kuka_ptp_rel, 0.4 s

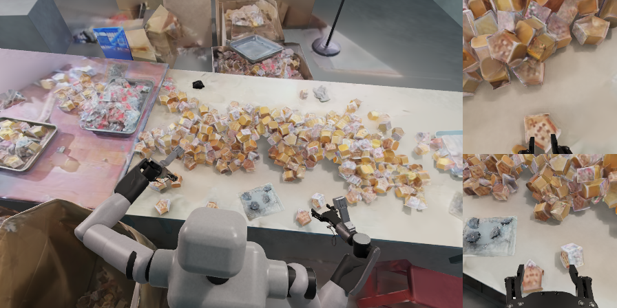R joints -23 25 48 -110 1 35 69, 361 -424 178, 74 32 -58, 39 -92 -1, 70. L joints -43 59 54 -91 -47 58 -16, 502 311 96, 38 -13 -91, -55 -83 -11, 26. Camera -116 -28 1276, 56 3 -83, 9 -100 2

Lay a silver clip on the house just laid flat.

L: PTP_REL {A1 -7.00, A2 -2.01, A3 9.70, A4 -3.03, A5 11.04, A6 0.35, A7 -8.78}
L: GRIP(32.0)
